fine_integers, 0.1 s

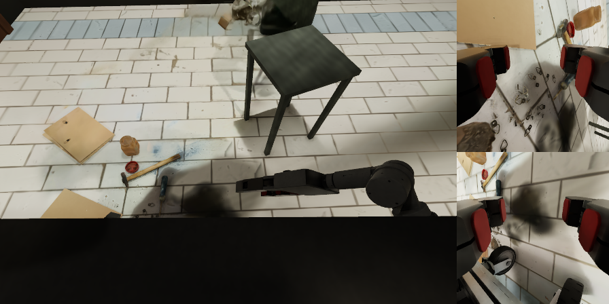R 427 -94 190, 21 61 -76, 8 -79 -61, 106. L 311 466 60, 75 1 -66, 62 -37 69, 106. Base. Camera 136 -2 968, 51 0 -86, -1 -100 0
42692,-9413,19036,-24595,-54,-2951,10600,31056,46572,5962,20780,14146,9451,10557,0,0,0

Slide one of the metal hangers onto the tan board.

42682,-9402,19042,-24582,-52,-2956,10600,31353,47271,5970,20800,14128,9495,10600,0,0,-1
